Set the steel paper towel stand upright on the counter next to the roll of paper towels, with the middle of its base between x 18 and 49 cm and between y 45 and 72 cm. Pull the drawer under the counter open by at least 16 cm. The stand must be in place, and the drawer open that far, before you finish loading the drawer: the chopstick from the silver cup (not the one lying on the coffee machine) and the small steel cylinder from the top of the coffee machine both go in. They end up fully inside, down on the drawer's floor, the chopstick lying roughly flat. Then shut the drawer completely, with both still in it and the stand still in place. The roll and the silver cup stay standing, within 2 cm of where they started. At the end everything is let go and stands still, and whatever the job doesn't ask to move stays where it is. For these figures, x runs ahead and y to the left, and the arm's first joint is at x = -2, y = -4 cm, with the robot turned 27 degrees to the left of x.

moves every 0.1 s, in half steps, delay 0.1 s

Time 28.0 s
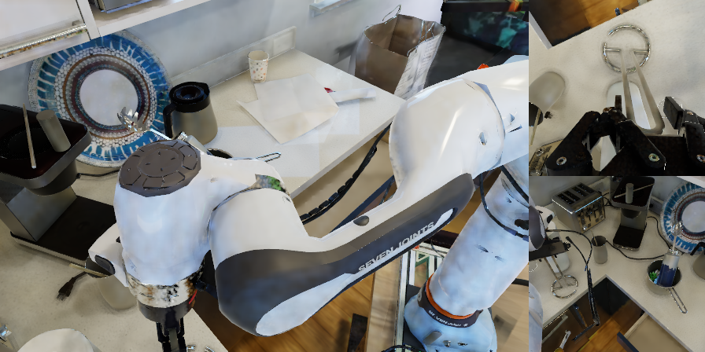C545 R463635301483598494532500405056e589570339

R503492504
R504496505
R505498503
R507488504
R508478502
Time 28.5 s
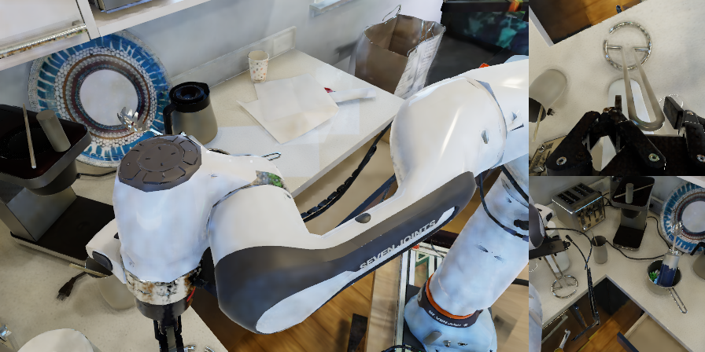C545 R462633301482598494532500405056e590570339

R505446503
R504420500
R496410507498498499500
R492412511496498503500
R471440532494496508500
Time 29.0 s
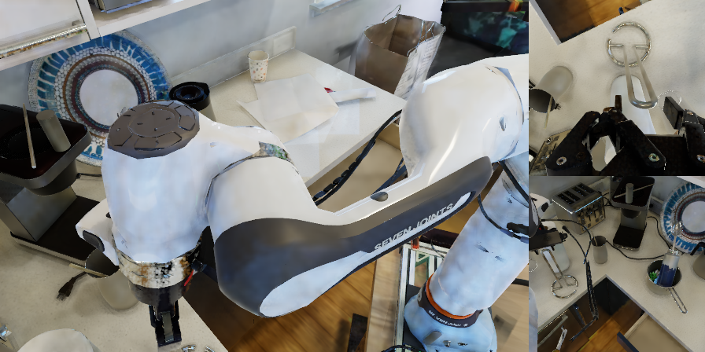C545 R463622302482598496531502405056e590570339

R453468554492492514500
R429496585490488522494
R410510604487484532494
R401536608486482538493
R400558610487482541500
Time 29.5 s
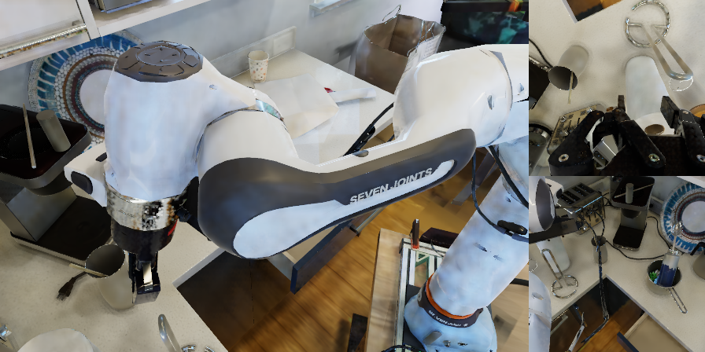C545 R451615315469595492533502406050e589570341

R403578600488484543500
R405592592488484543500
R404600585489484542495
R403604584489484542495
R409594576489486537495
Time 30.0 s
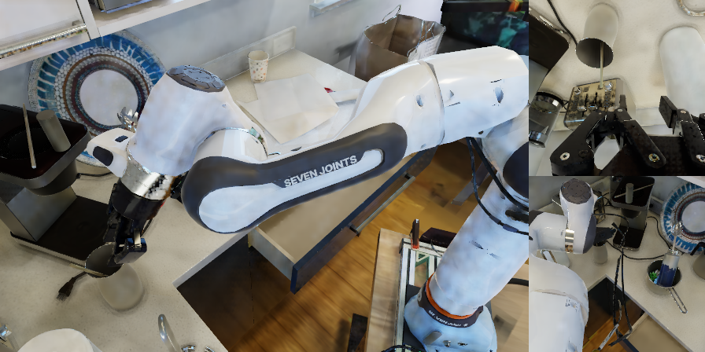C545 R433628335447583482540506408044e586571347

R417586569490486535500
R437564550492490528500
R452548533494492520500
R473530513496494512500
R482516499498494508500
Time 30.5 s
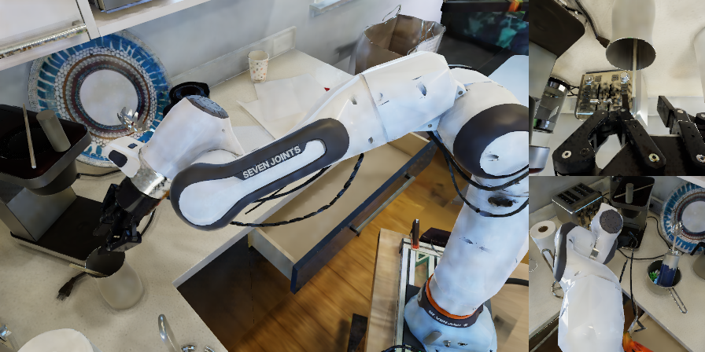C545 R421640347435572476543509410041e577575358

R489506494498496508500
R491504495499496506500
R492506498497496505500
R493508501
R495510502
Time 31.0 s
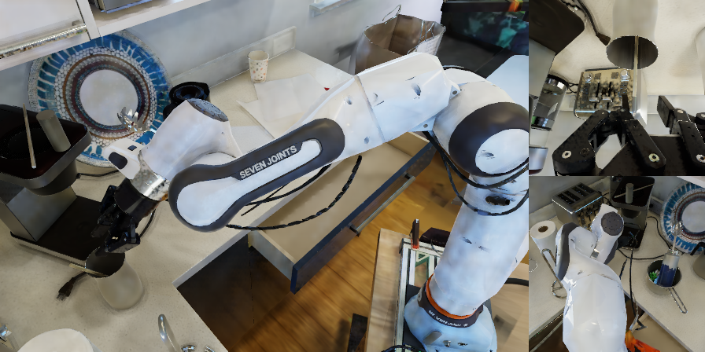C545 R420640346434571475544509411041e576575359

R495508502
R496506500
hold
hold
hold
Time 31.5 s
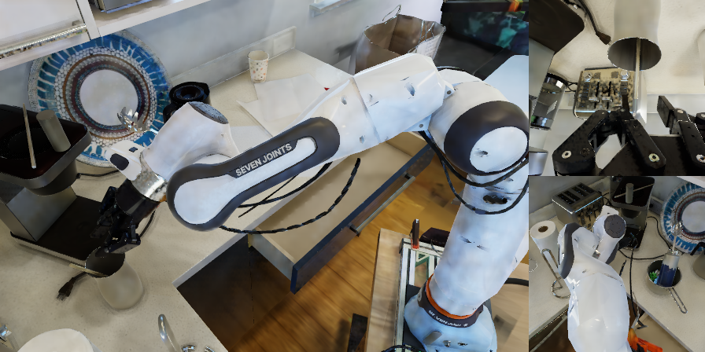C545 R419642347433569473545509411041e575576360

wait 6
R495508497
R488516493498502499500
R469534486
R451550481496506498500
R439562479498506499500
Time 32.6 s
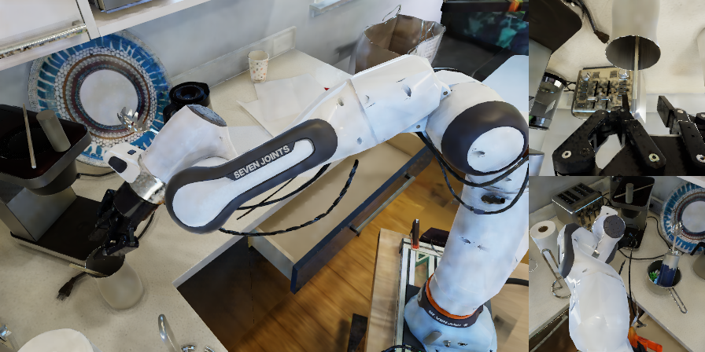C545 R417643345433569473545509411041e573577361

R433566477
R439556483
R448544488
R463524496
R477510501
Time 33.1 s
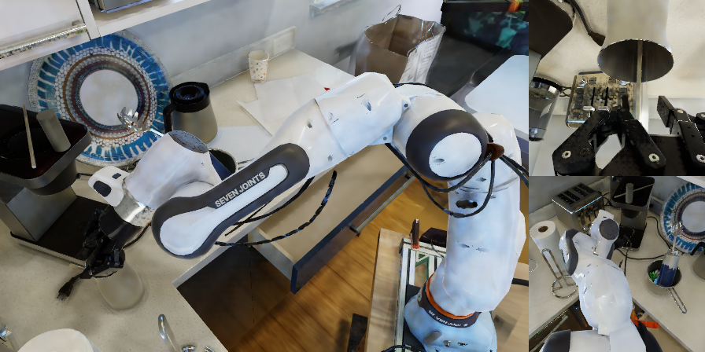C545 R409653341433569472545508411041e564583363

R485502503
R489500503
R493502501
R495506502
R496506500
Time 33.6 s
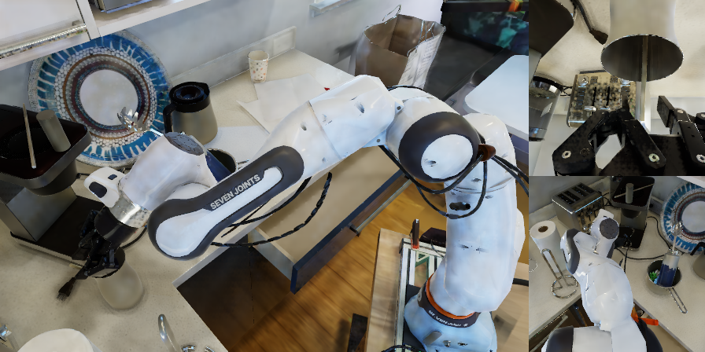C545 R407654341433569473544508411041e562585364

R497504501
hold
hold
hold
hold
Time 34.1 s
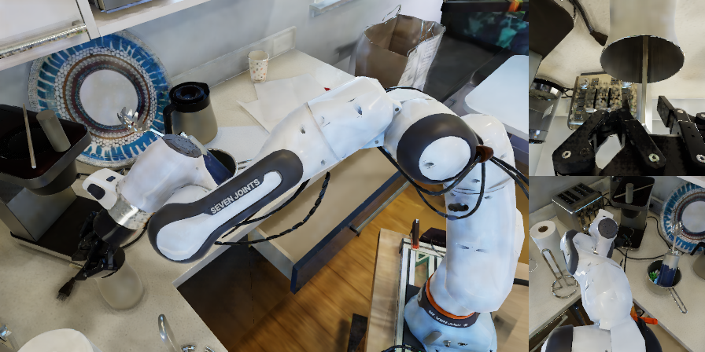C545 R406654341433569474543508410041e561585363

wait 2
R501500498500500500460
R501500498500500500460
R501500498500500500462
R500500500500500500472
R500500500501500498481
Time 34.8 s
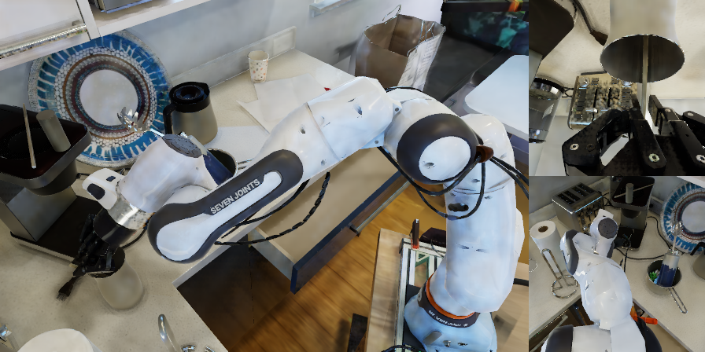C545 R406654341433569474543508410015e561585363

R500500500501500498490
R500500500498500499495
R502500501498500499495
R502500501498500499495
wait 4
R501488498
R497474496
R495440493
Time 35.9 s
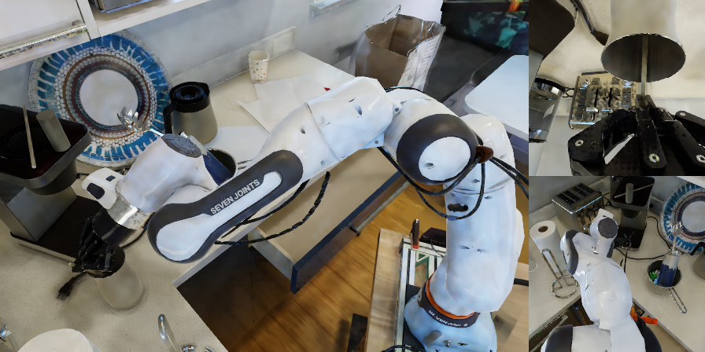C545 R406654342432569474542508410006e561585363

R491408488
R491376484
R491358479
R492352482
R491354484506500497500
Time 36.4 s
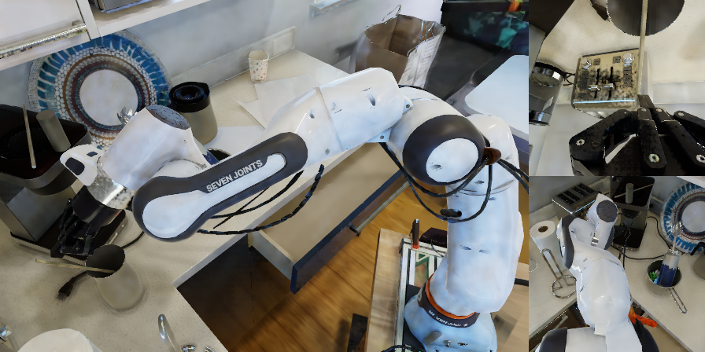C545 R403635340432568472543506410001e562584361

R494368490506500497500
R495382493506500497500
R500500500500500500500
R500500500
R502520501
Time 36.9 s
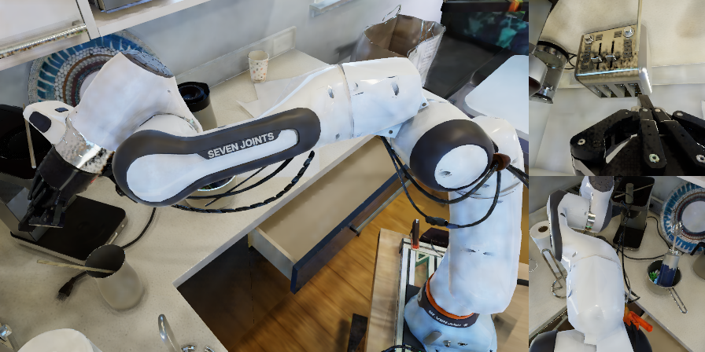C545 R401615338432568473543507410000e563583358

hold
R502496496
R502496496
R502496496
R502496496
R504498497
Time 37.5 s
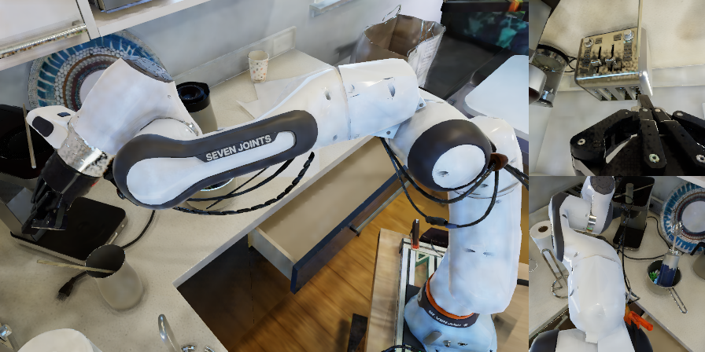C545 R401617338433568472543506410000e563583359

R504500497
R504502500
R504502500
R504502502
R504502502
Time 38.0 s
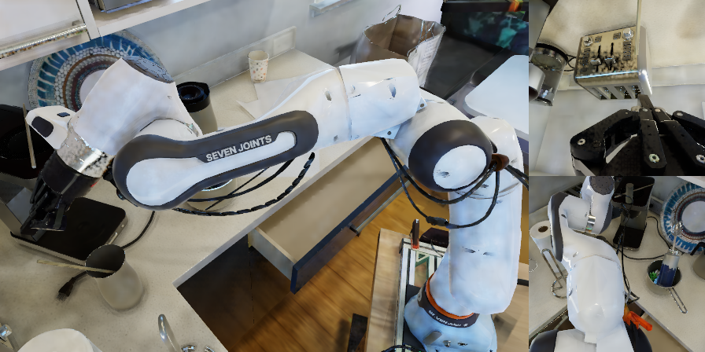C545 R401616338432568472543506410000e563583358

hold
hold
hold
hold
hold
R504510502502500496514
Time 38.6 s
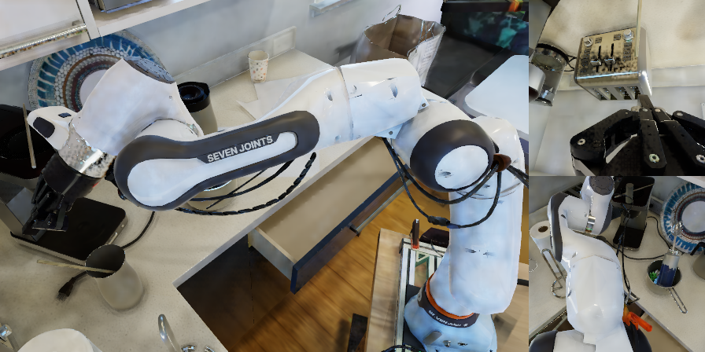C545 R402617338432568473543507410000e563583358

R506522506503500495506
R516552513506498485521
R525578518510498478512
R526596519510498473531
R522602519512498473522
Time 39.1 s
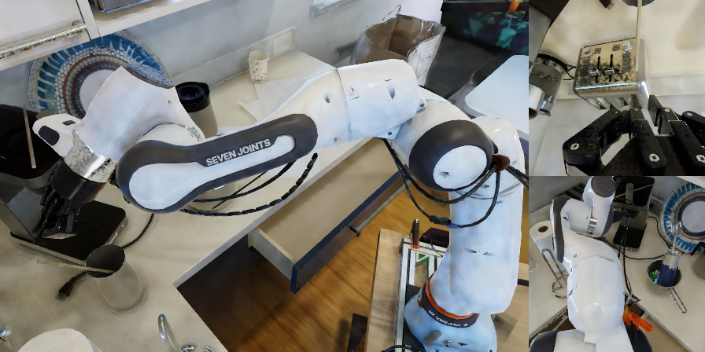C545 R404624339436573473544505410022e563583358

R504592509511498479514
R487582500509498484505
R471574491505500491500
R459570487502502492500
R454558489
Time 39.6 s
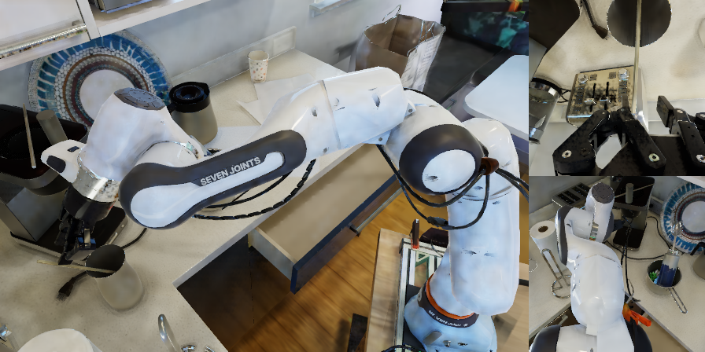C545 R406639340445580476547505412041e560585359

R451544490
R455528494
R464514499
R470504502
R474500502
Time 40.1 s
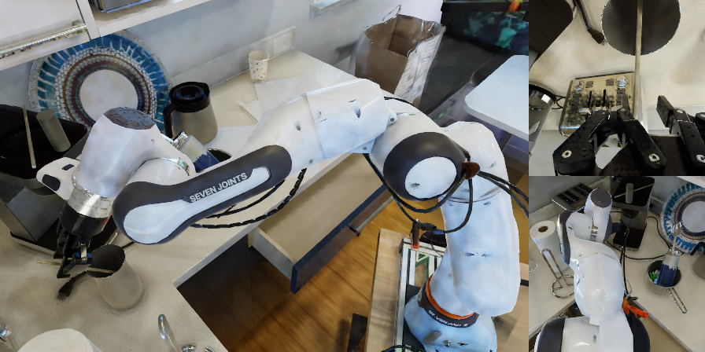C545 R402646338446581475547505412041e556589359

R476500503
R478502502
R481504501
R486504501
R493500501
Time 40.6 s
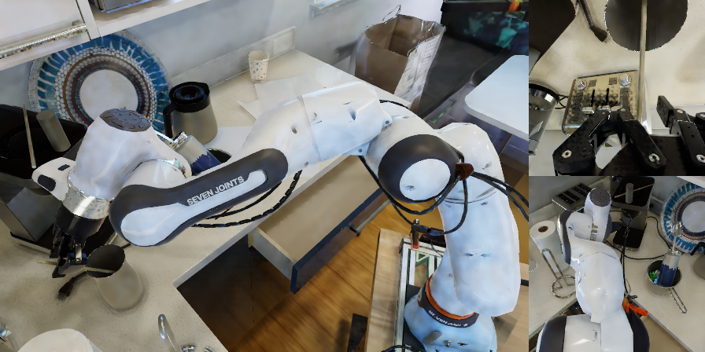C545 R400647338445581477545505411041e554590359

hold
R503496499
R505496498
R506500497
R506500497
